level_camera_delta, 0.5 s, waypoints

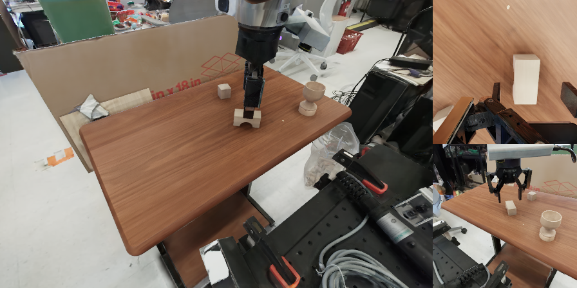R 74 270 393, 0 100 -1, -13 -1 -99, 71. Camera 321, 1 70 71, 100 -1 0

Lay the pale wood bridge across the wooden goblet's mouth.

R501532502501500499501
